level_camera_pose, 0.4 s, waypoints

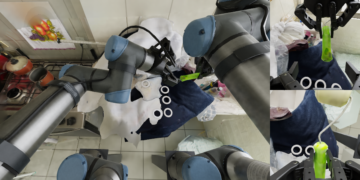R 287 448 315, 9 99 -13, 14 -14 -98, 26. L 175 430 314, 78 60 15, 20 0 -98, 88. Camera 901, -1 88 47, 100 1 0
R572612329509599487514486402026 L544608328578560515520500402088

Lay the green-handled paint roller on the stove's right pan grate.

R572612329509599487514486402000 L548609325580559512514500401088
